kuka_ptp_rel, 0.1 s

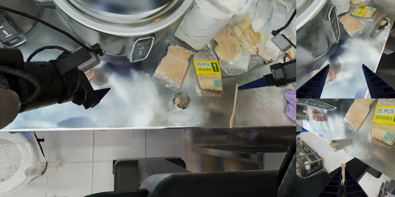R joints -39 -82 20 -116 -124 76 -62, 282 -149 215, -5 67 -74, 16 -72 -67, 9. L joints 21 78 32 -129 111 62 130, 309 248 197, 35 -62 -70, -87 -49 -1, 77. Camera 148 201 722, 19 -15 -97, -2 -99 15

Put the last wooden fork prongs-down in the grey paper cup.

R: PTP_REL {A1 -0.32, A2 1.34, A3 -2.10, A4 -0.97, A5 -0.33, A6 -0.14, A7 -5.28}
R: GRIP(0.0)
L: GRIP(78.0)
